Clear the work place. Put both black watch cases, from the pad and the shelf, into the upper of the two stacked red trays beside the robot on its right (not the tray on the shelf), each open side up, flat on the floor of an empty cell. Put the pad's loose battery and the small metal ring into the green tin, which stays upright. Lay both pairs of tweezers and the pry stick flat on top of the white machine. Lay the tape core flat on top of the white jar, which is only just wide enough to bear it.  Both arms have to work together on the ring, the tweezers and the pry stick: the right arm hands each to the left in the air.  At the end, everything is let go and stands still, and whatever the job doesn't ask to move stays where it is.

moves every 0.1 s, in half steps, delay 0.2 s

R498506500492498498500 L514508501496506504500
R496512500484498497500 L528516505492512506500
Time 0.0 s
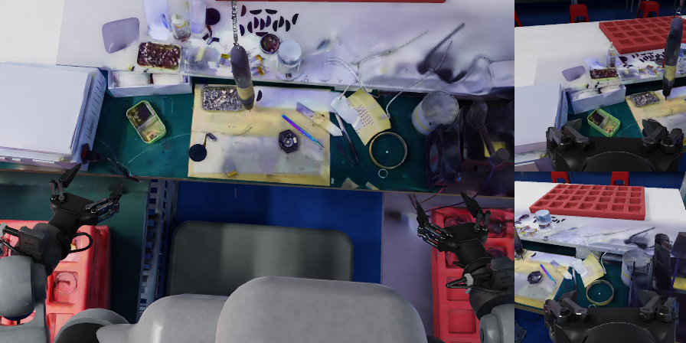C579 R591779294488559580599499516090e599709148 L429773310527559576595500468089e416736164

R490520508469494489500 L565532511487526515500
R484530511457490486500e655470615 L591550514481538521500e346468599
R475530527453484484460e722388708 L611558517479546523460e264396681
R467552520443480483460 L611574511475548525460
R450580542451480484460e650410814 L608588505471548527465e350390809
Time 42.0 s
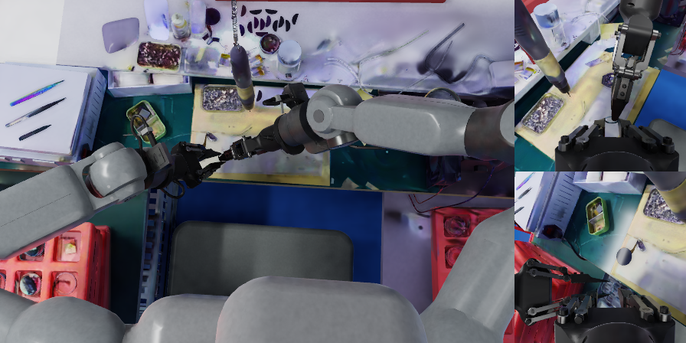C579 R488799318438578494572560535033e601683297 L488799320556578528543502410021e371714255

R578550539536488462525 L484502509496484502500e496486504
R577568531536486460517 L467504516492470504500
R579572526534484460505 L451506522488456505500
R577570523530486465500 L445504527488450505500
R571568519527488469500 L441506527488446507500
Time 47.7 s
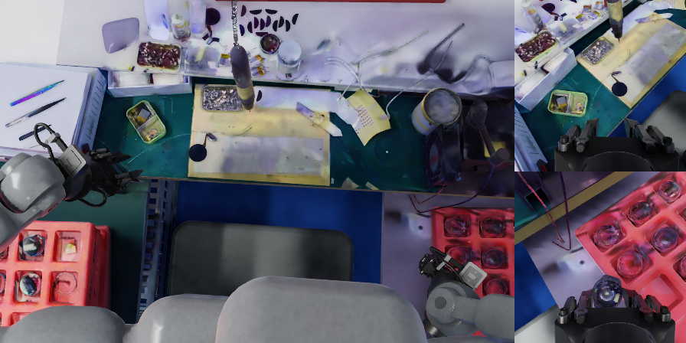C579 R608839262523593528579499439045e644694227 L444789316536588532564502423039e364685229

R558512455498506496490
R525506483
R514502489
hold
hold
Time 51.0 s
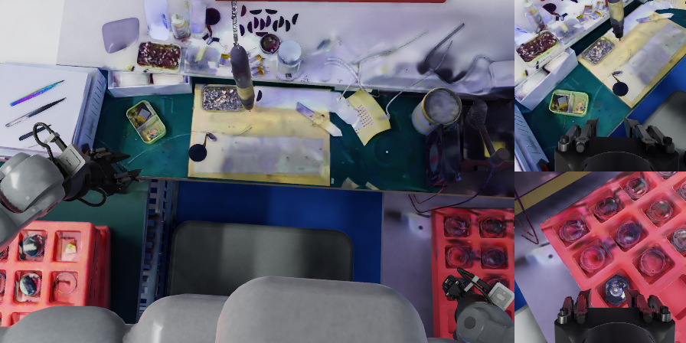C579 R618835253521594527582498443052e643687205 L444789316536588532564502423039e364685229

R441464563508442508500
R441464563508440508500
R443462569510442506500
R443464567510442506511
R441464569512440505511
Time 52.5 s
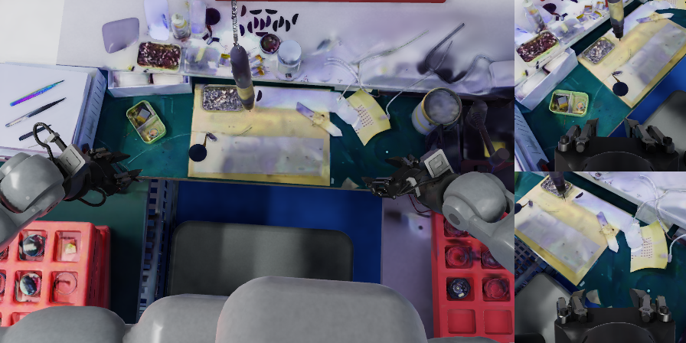C579 R564805315467587537582506557067e644694231 L444789316536588532564502423039e364685229

R405456616506496498500e451488646
R405456616506496496500e438472645
R409454618506496494500
R407456618506498494500
R407458616506498496500
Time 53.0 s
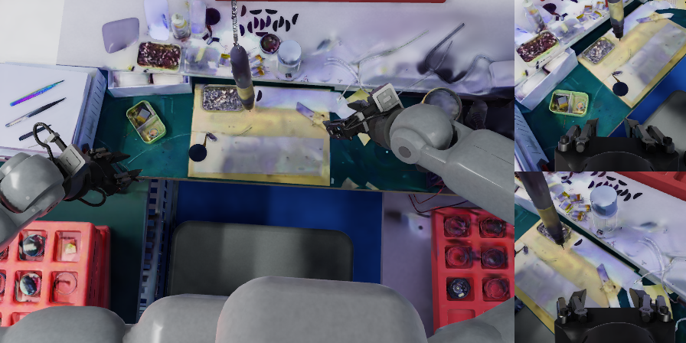C579 R543796343471587539582502557067e633694264 L444789316536588532564502423039e364685229

R403458613506498496500e399450613
R409488612500498494500e377446614
R413514614497496488500
R426554595491498486491
R429582575485498489491e347516577
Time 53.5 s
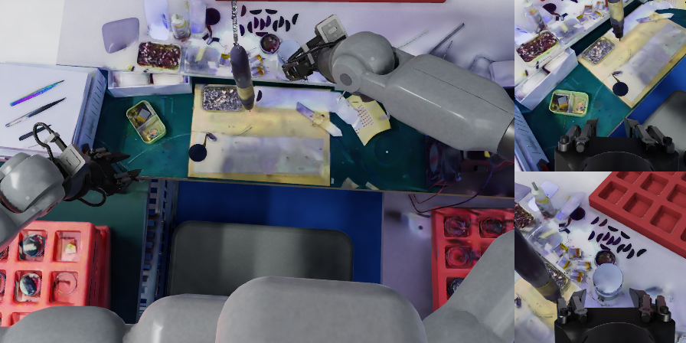C579 R522790372475588540582498557067e610687291 L444789316536588532564502423039e364685229

R450572548490500492493e374506554
R468544536496498492500
R483520517
R492508508
hold
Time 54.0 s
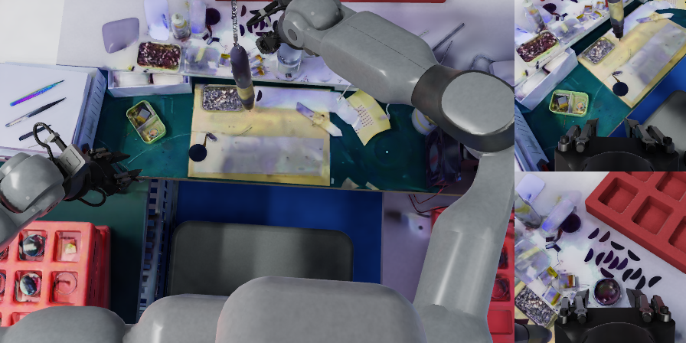C579 R511804386481593532582497558058e582690306 L444789316536588532564502423039e364685229

hold
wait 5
R500518500498500496500
R498538502494500494500
R494534500
R496518502e472488505
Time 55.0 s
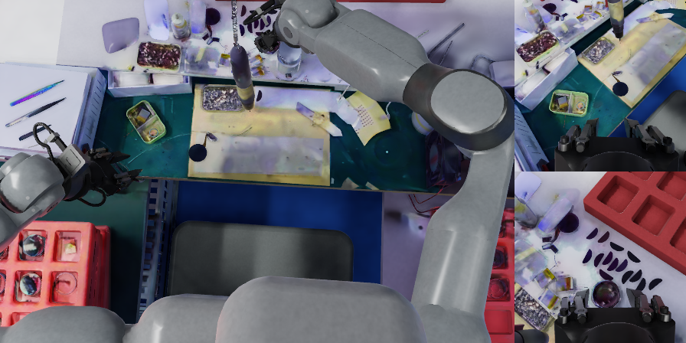C579 R510806387483594531582496558058e579691307 L444789316536588532564502423039e364685229

R498504502500500500472e478478505
R504496506502500498472
R500494506502500500481
R500498502500500500484
R500498502500500500484
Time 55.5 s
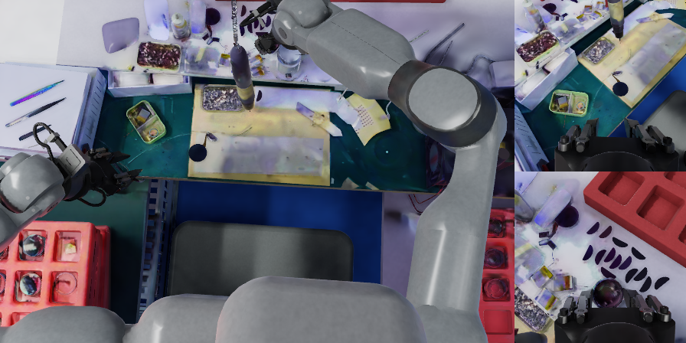C579 R510810387484594529582496558047e573690308 L444789316536588532564502423039e364685229

R500498502500500500484
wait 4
R498480502
R498462502
R496416506512500507490
R498384506521500515490e563412477
R512368493519508517490e576402465
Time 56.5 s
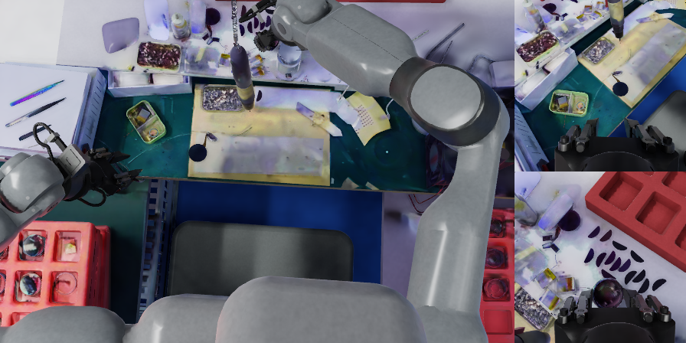C579 R509805387483594531581496558047e575686307 L444789316536588532564502423039e364685229

R527368487517514515490
R544430456496534510490
R561488431478552505490
R562522413472552501490e529482481
R566524411472552501490e533488480
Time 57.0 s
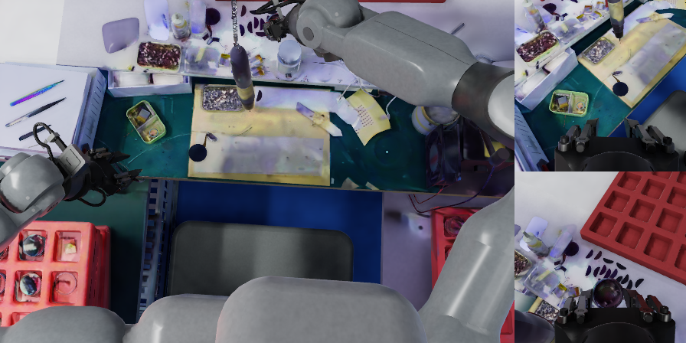C579 R515781382481589541592501540047e592669299 L444789316536588532564502423039e364685229

R576532404478534501490
R577542398482518503490
R585550392486510503490
R585552392490502502490e593534440
R585554388488500503490e595538432
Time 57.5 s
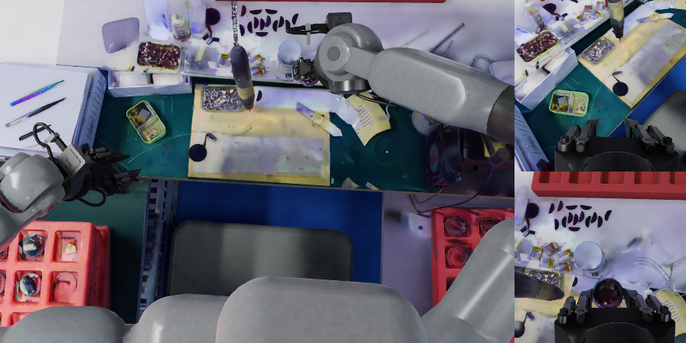C579 R532789357491596526599507509047e604669292 L444789316536588532564502423039e364685229

R583556386488502503490
R581552388492502502490
R581552386492504502490
R583550386494506502490
R583548388496508502490
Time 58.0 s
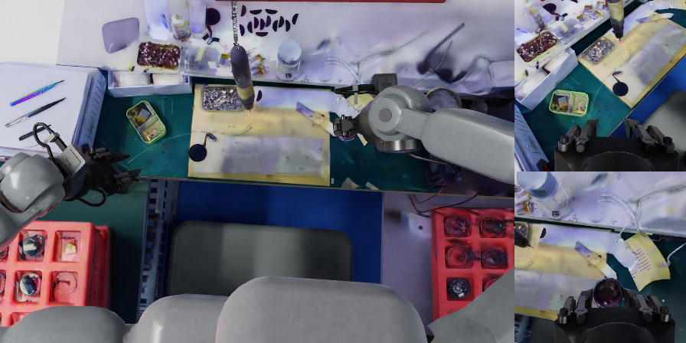C579 R553802331490598520599508510047e624676275 L444789316536588532564502423039e364685229

R583548386498510502490
R583546388502512502490
R583544384502512502490
R581544382502514502490
R579544384502514502490
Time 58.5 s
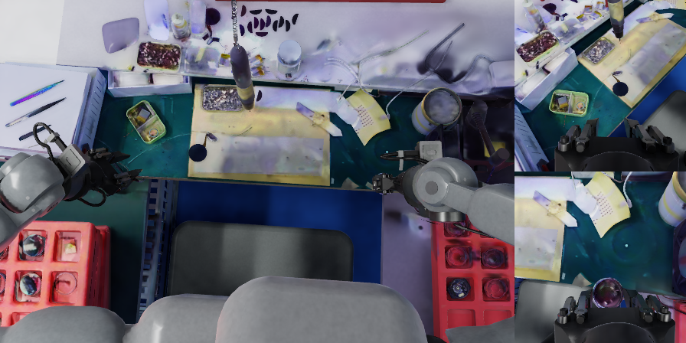C579 R574814304491597521600508505047e640684246 L444789316536588532564502423039e364685229

R575544382502514502490
R575544384504514500490
R573546381504514500490
R574548377504512496490e458478370
R580550372504510494490e464456410
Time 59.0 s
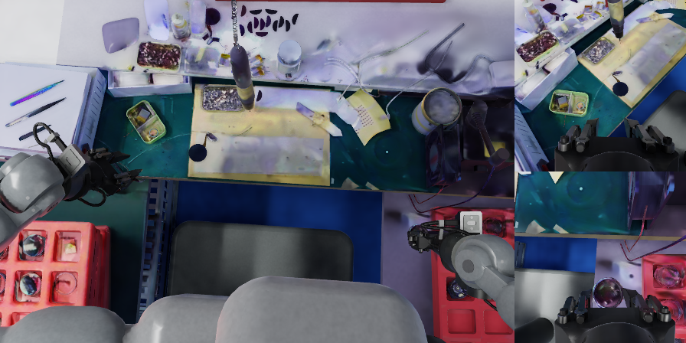C579 R594825277494596526600506501047e641696200 L444789316535588532564502423039e364685229

R576550364502504492490
R578550362502504490490
R570548369502504492490
R570546375502504490490
R552534408500502492490
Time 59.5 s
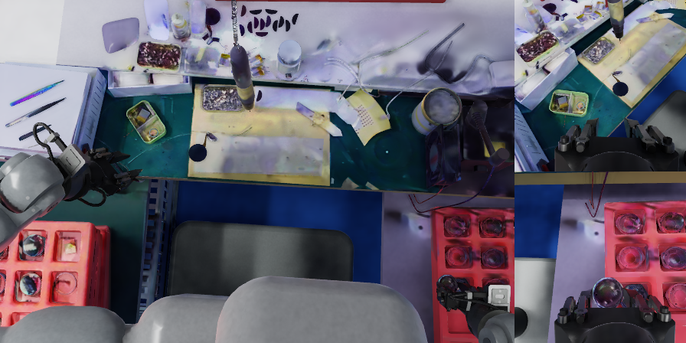C579 R613837249500594533600500498047e633689177 L444789316535588532564502423039e364685229

R531522435
R515508473e489502484
R507504488e491502486
hold
hold
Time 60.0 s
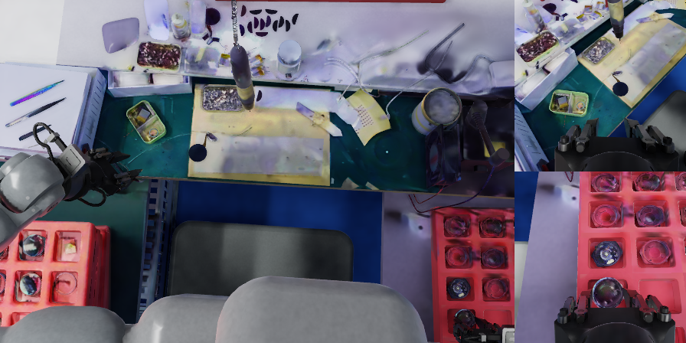C579 R622843233504594533600496497047e629687172 L444789316535588532564502423039e364685229

hold
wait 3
R500506496
R500510492
R500514496
R500516500
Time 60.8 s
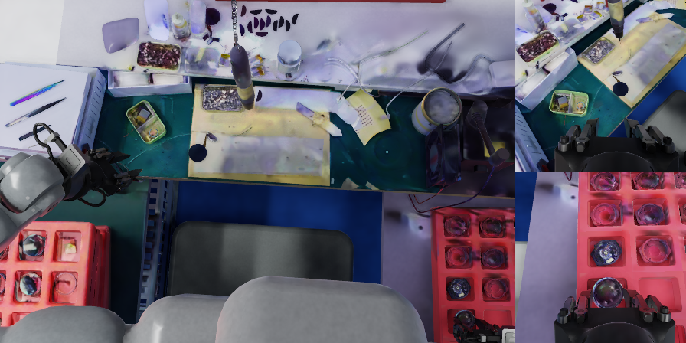C579 R622843232505594533600496497047e629688171 L444789316535588532564502423039e364685229

R500518504
R500518506
R502516506
R502514506
R500506506502500498514
